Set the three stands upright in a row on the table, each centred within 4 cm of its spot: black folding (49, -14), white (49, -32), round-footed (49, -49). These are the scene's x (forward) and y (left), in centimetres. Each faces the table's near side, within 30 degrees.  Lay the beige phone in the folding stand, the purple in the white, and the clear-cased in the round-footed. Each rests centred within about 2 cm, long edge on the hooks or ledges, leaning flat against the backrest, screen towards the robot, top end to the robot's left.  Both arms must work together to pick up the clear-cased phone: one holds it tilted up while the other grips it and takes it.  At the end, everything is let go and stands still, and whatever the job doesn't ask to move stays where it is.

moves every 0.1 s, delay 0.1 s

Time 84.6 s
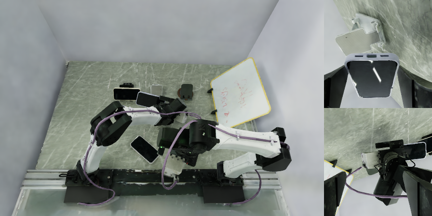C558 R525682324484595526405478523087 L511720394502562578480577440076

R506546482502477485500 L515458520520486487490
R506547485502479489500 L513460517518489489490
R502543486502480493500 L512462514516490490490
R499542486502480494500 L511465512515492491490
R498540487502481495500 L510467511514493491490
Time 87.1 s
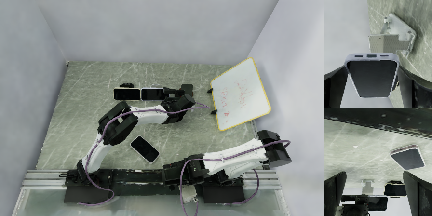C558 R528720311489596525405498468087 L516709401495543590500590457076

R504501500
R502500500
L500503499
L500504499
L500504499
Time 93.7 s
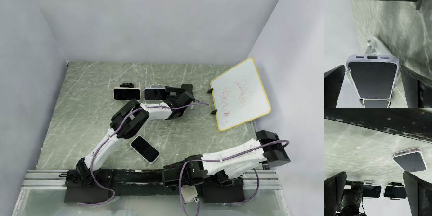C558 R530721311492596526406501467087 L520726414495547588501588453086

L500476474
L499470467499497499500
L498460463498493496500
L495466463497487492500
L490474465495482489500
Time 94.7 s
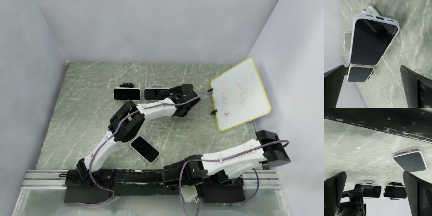C558 R530721311492596526406501467087 L516717400480557579533580450086

L477507464488474491500
L478511462487475491500
L479511460486476490500
L478509461486476490500
L478507462486475489500
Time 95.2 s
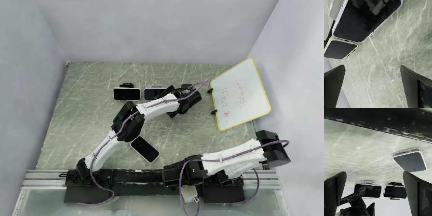C558 R530721311492596526406501467087 L511718391468568566560568458086

L479505464487475489500
L478505465487474489500
L479505464487475489500
L480501464487475488500
L480498463487475487500
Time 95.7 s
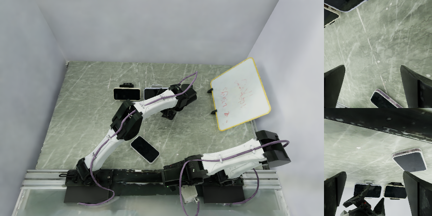C558 R530721311492596526406501467087 L505721383463580548580553472086

L480494461487475487500
L481488461488475486500
L483486462489475485500
L483487462489475485500
L484489463489475485500
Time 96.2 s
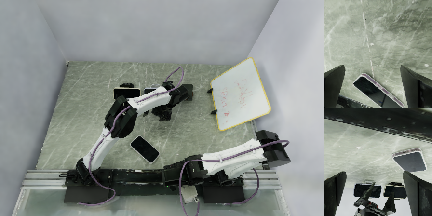C558 R529721311492596526406501467087 L499724374465590527592538494086

L486491464489475484500
L489491465489475484500
L490492465490475484500
L491491466490475484500
L491492465490476484500
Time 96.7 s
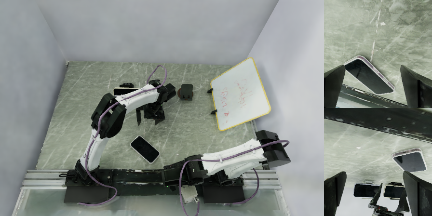C558 R529721311492596526406501467087 L493724365475596508595523520086

L492492466490476483500
L492492467490476483500
L493492467489476483500
L494493467489476483500
L494493467489476483500
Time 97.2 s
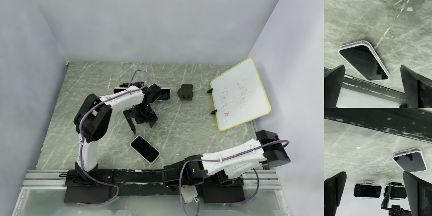C558 R529721311492596526406501467087 L488724356492599494587510548086

L494494467490477484500
L495493469490478484500
L497493472491481485500
L498493474491483486500
L501499479493488489500
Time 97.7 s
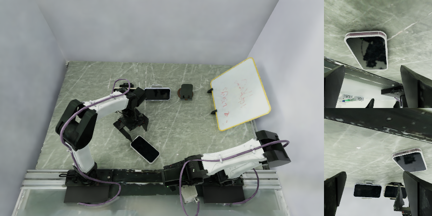C558 R529721311492596526406501467087 L483724348510599486571503570086

L502503482494493492500
L503505485495497494500
L503505487495498496500
L501504487495499496500
L500505487495500497500
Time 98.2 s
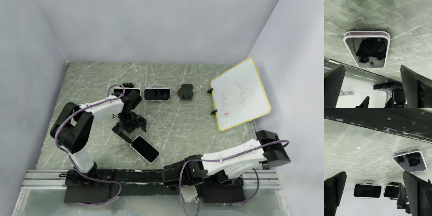C558 R529721311492596526406501467087 L483726347518597486565499576086

L499507485494500498500
L499507485494501499500
L499506485494501499500
L498505484493501499500
L497503483493501499500
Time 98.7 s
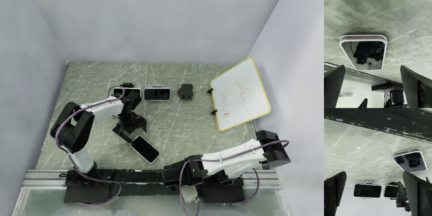C558 R529721311492596526406501467087 L484728347520597488564497577086

L497502483493501500500
L497502483493501500500
L497502483493501500500
L497502484493501500500
L498500488495501500500
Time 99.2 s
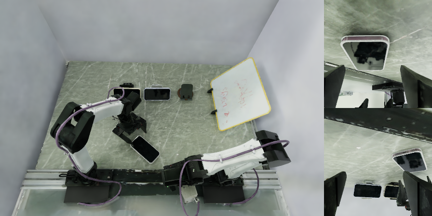C558 R529721311492596526406501467087 L483729346520597486564498577086

L499499492497501500500
L499500495
L499500497
hold
hold
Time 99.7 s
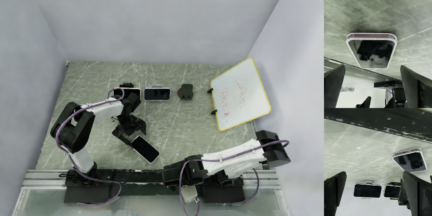C558 R529721311492596526406501467087 L483729343520596482564501577086

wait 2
L500502500
L500505500
L500507501
L501508502
L501509504
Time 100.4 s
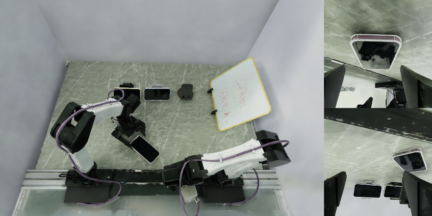C558 R529721311492596526406501467087 L482730342519596481564503577086

L501510505
L502508505
L502505506
L502503506
L502502505
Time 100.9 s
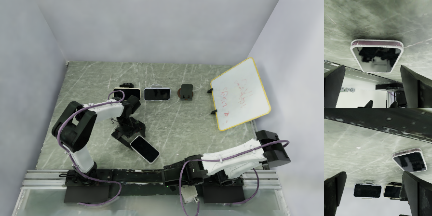C558 R529721311492596526406501467087 L482732342519596480564503577086

L502502505
L501502504
L501502504
L500502503
L500501502
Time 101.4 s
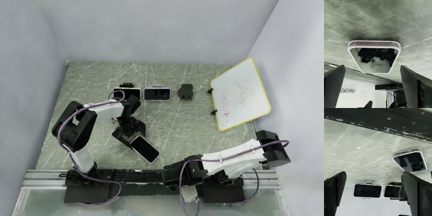C558 R529721311492596526406501467087 L483732343520596481565501576086

hold
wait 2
L499502500
L499504500
L499507500
L499508500
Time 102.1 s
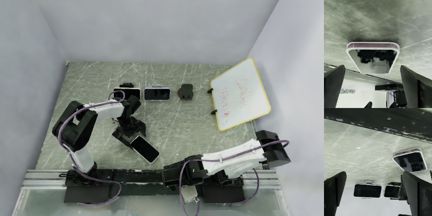C558 R529721311492596526406501467087 L483733343520596482565501576086

L500509501
L500509502
L500507502
L500508502
L500508502
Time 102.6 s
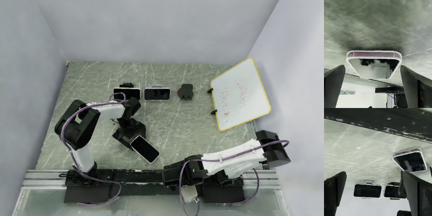C558 R529721311492596526406501467087 L483736343520596481565502576086

L500507502
L500505502
L500502502
hold
hold
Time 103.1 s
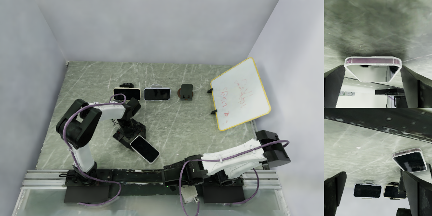C558 R529721311492596526406501467087 L483738343520596481565501576086

hold
hold
L499500501500500500460
L499500500500500500460
L499500500500500500460
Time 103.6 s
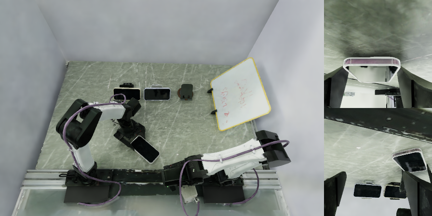C558 R529721311492596526406501467087 L483738343520596482565501576075

L500500500500500500460
L500500500500500500460
R496500501 L501499500500501501490
R491500503500501500500 L502497500501502502490
R479501504 L504494502503505504490
R468502504 L506491504506508506490
R458504504 L507487506508510508490
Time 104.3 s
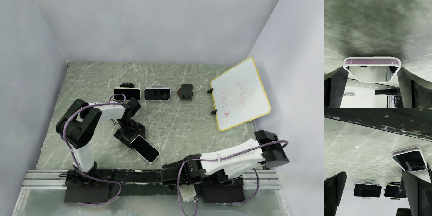C558 R527720312493596526405501468087 L483738343520596482565501576075

R452505504 L509485507510512510490
R459504503 L507486505509511509490
R459505503 L508484504510512510490
R459505503 L508483503511513511490
R469505503 L506485503509511509490
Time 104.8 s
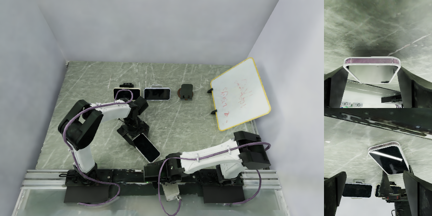C558 R512721314492596526405501469087 L486735345509599490574500568075

R478512505 L507484502511512509490
R488518508 L506483502511512510490
R493520509 L508480501514515511490
R494521508 L509478501516516512490
R498517504 L509478499516516511490
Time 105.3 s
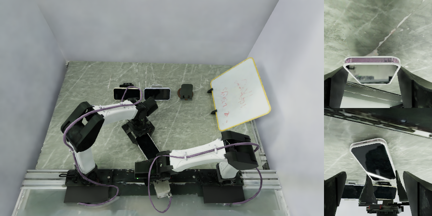C558 R504724317491596527405500469087 L490731346499600502582500557075

R501514500499498498500 L507478499516515510490
R504513499499498497500 L504481500513512508490
R506513499499499496500 L503481499511510507490
R507513499499499496500 L502481499511510507490
R508514499499499495500 L502481498511510507490
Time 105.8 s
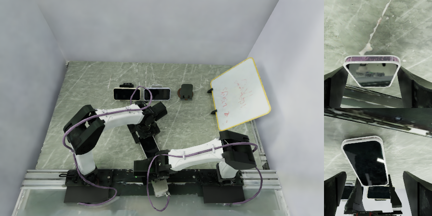C558 R502725318489596527405498469087 L493728345493598516589499545075

R507512499499499496500 L502481498511510506490
R505508500499499497500 L502482497510510506490
R502503500 L501483497509509505490
L500483497508508504490
L499484497506506503490
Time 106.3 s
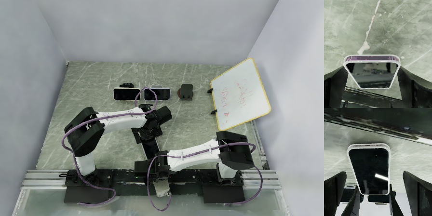C558 R504728318493596526405502468087 L495726345490596525592500538075

L499485498505505503490
L498486498504504502490
L498486498504504502490
L498486498504504502490
L498486498504504502490
L499487499503503501490
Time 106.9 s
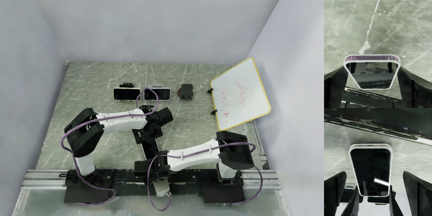C558 R504728318492596526405501468087 L494725344488595528594502535075

L503489502503501499490
L506492505502499497490
L508495505502499496490
L507498503501499497490
L505499502
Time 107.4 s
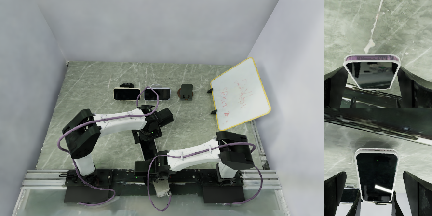C558 R504728318492596526405501468087 L493722343487595530594503533075

L504500501
L503500501
L502501501
L502501500
L502501500
L502501500
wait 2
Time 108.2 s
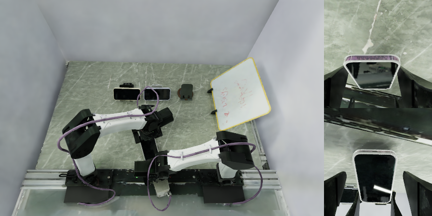C558 R504728318492596526405501468087 L494722344488594530594502533075

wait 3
R499501502499500500500
R499502504498500500500
R499503506497500500500
R498504507496500500500
R497504506496499501500
R496505505496499501500
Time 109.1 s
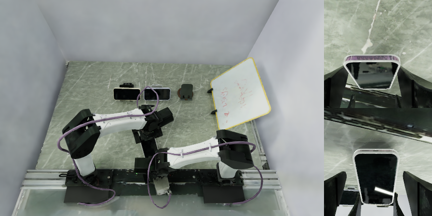C558 R504729320493597524405501469087 L494722344488595530594501533075

R496504502497499501500
R497503500
R497502499
R497502499
R497502499
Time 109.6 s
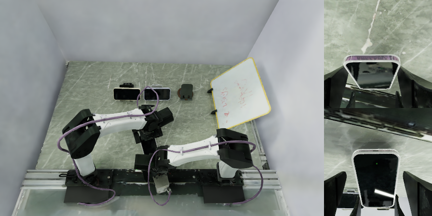C558 R504729321493597522405500469087 L495722344488595530594501533075

R497501500
R498501500
hold
hold
hold
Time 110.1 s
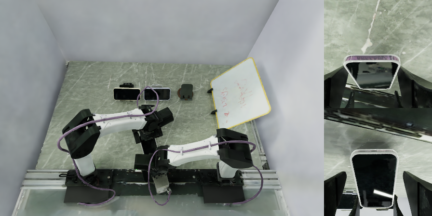C558 R503729321492597521405499468087 L495722344488595530594501533075

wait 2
R500503501
R499504502
R499506503
R499507503
R499508503
R499509503
R500508503
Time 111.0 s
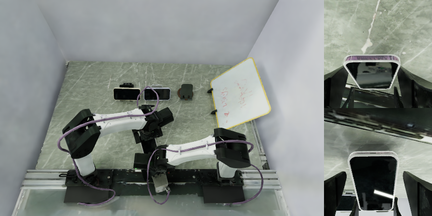C558 R502731322492597521405499468087 L495722344488595530594501533075

R499508503
R500508503
R499507502
R500505501
R500503500
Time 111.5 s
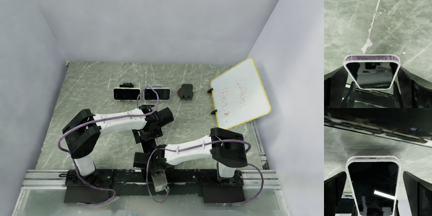C558 R502734323492597521405499468087 L495722344488595530594501533075

hold
R502502500
R502501500
hold
hold
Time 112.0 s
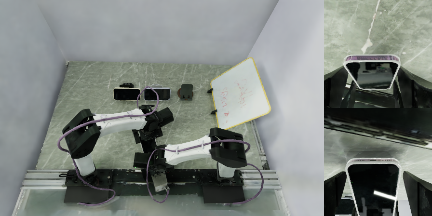C558 R502735323492597521405499468087 L495722344488595530594501533075

hold
R500500500500500500460
R500500500500500500460
R500500500500500500460
R500500500500500500460
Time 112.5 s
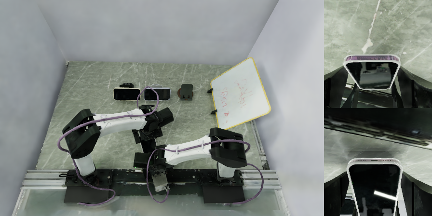C558 R502735323492598521405499468076 L494722344488595530594502533075

R500500500500500500460
hold
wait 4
L500500500500500500514
L500500501500500500512
L500500500500500500511
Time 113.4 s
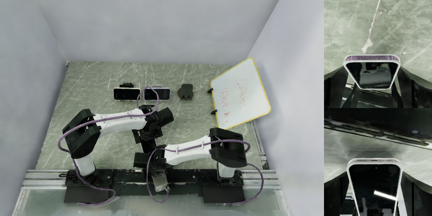C558 R502735323492598520405499468076 L494722344488595530594502533080

R499498501
R499497502
R499497502
R499497502
R499497502 L499497498
R499498502 L500492497
R499498502 L501481493
R499498502 L502471489
R499493502 L492463490
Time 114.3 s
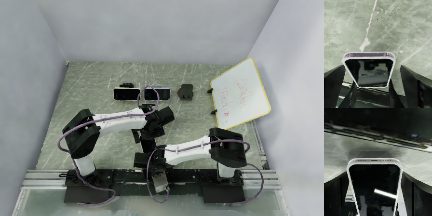C558 R503736322493598519405499468076 L496719344489595531594500533086

R499488501 L479458492500500501500
R498488501 L475466495
R497481502500501502490 L467468500501500502500
R494475503500502504490 L461472506502500503500
R492468504500503505490 L453474510502501504500
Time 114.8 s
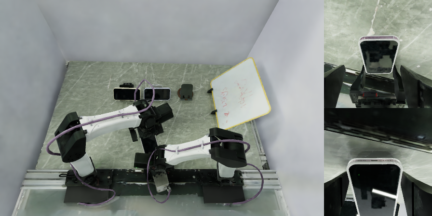C558 R504735323496598520405502468076 L493708342490594531594498533086

R491470504500503506490 L461480507502502504500
R493474506501507507490 L459481506502504505500
R495480509501511508490 L456484506501504506500
R498484512500515508490 L449483508501504507500
R496484511500513508490 L457487505501503506500
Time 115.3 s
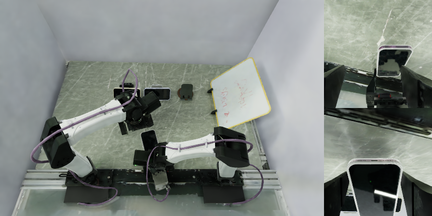C558 R504731324495598520404501473076 L482699346492594534594496534086

R496483512501515509490 L457486503501505506500
R495483513501516511490 L457487503500505507500
R495482514501519512490 L450484506500505507500
R495482512501516511490 L460488503500504506500
R495483513501517512490 L462485503500505505500
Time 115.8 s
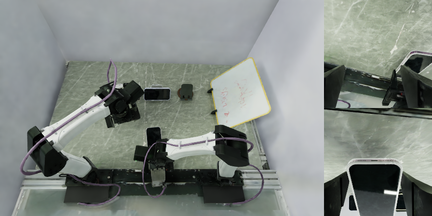C558 R506730328495598521401498489076 L467692351490592537594497533086

R495483514501519513490 L463483504501506504500
R495483515501519513490 L462482506501505503500
R497483518501523514490 L461477507502505502500
R498484519501525515490 L463475506502506502500
R499484520501528516490 L466477506501506502500
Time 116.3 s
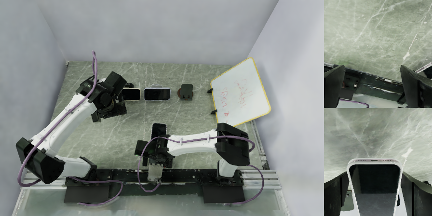C558 R508729333494597523401491509076 L454686354488591538595499533086

R499484521502530517490 L470480504501506502500
R500484521502530517490 L478485501500507502500
R501484520502530518490 L484489500500507501500
R502485520502531518490 L491492498501506501500
R502485520502531518490 L495494498501504500500
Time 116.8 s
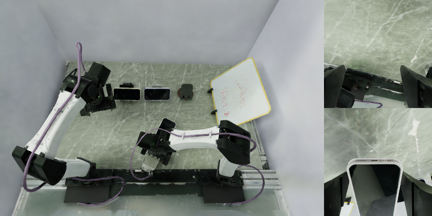C558 R510727340490596527411480541076 L444680357487591539595500530086

R504487518501531517490 L497495498501503500500
R505488518501530517490 L497495498
R505488517502530517490 L497495499
R504488517502530518490 L497495499
R504489517502530518490 L498496499
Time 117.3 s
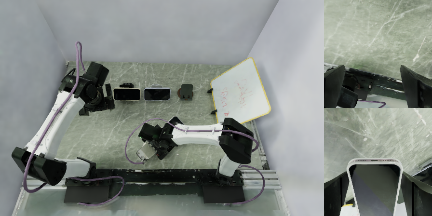C558 R513726346488594532434469568076 L444680356488591539596501528086

R505490516502530518490 L499497499
R505490516502530518490
R505489516502530518490
R504489516502530519490
R504489516503530519490
